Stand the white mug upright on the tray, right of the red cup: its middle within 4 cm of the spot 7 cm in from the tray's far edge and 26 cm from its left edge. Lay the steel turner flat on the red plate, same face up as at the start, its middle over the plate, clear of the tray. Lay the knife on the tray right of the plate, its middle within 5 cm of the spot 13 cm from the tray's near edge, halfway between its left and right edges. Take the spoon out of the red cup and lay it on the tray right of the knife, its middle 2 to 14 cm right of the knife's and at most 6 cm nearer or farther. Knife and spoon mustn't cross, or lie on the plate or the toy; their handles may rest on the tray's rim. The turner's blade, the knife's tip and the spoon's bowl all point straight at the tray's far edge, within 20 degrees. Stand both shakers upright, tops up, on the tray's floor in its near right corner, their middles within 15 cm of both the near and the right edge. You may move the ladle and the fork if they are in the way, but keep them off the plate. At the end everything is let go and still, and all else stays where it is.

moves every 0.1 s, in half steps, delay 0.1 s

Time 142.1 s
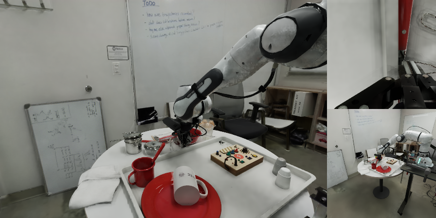C515 R530611442497600506458494591000e588491350

R478502525508500503500
R472504531510500504500
R469508535510500504500
R476510530510500504500
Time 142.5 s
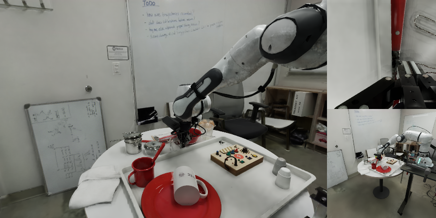C515 R528610444496600508458492590000e588492349

R481512523508500503500
R487496516505500502500
R487476516
R476464504503500507526
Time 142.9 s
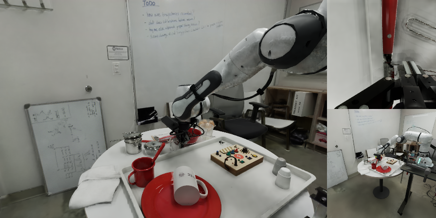C515 R527610445495599509458490590000e588493349

R465454489498498512526
R461458475495498515523
R465466469494498516514
R474476470493498514506
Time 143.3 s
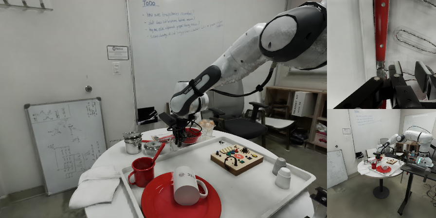C515 R521605443490599508459488590026e588489350

R480484474494498511500
R488490481496498510500
R487492484498498510500
R487492484496500510500
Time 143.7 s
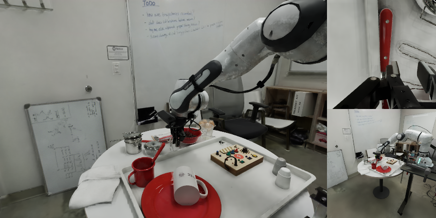C515 R519603440486599506458489590026e589486350

R485490485496500510500
R485490485496500510500
R489490489497500508500
R492492492499500507500
